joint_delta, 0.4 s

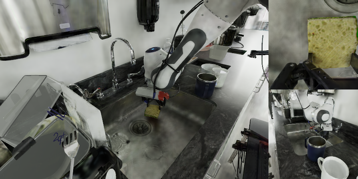R joints -7 44 2 -105 -12 148 81, 631 -59 -100, -1 -7 -100, 98 22 -2, 68. Camera 310 518 441, 53 -66 -53, -80 -60 -4

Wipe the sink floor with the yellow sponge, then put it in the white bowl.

R497499504494508506493461
